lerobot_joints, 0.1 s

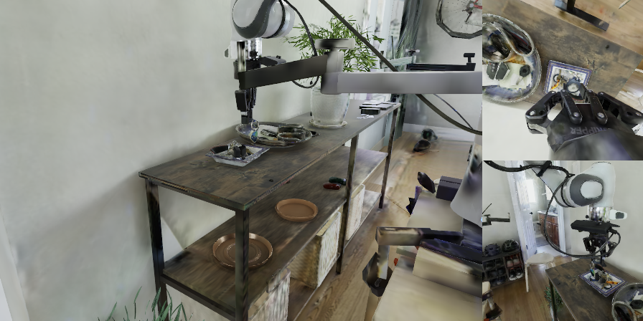R joints 2 20 -5 -114 2 134 -22, 603 -29 131, -2 0 -100, -30 95 0, 37. Camera 68 758 322, 55 -77 -32, -82 -58 0
{"j1.pos": 1.9, "j2.pos": 20.3, "j3.pos": -4.9, "j4.pos": -113.7, "j5.pos": 1.5, "j6.pos": 134.0, "j7.pos": -22.2, "grip.pos": 42}

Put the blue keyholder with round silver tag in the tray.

{"j1.pos": 1.0, "j2.pos": 25.6, "j3.pos": -4.0, "j4.pos": -111.1, "j5.pos": 2.0, "j6.pos": 137.8, "j7.pos": -26.0, "grip.pos": 0}
